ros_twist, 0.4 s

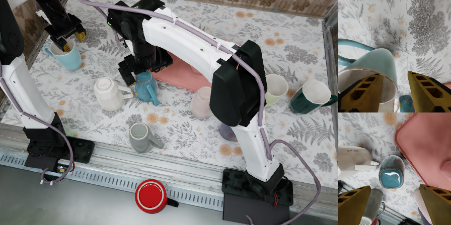R 249 77 123, 9 7 -99, 68 -74 1, 92. L 348 371 82, 0 -1 -100, 87 -49 1, 45. Camera -119 -67 701, 40 8 -91, 20 -98 0

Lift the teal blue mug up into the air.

right_twist: {linear: {x: -0.002, y: -0.001, z: -0.070}, angular: {x: -0.02, y: 0.02, z: 0.00}}
right_gripper: {position: 0.092}
left_twist: {linear: {x: -0.001, y: 0.003, z: 0.064}, angular: {x: 0.00, y: 0.00, z: 0.00}}
left_gripper: {position: 0.047}
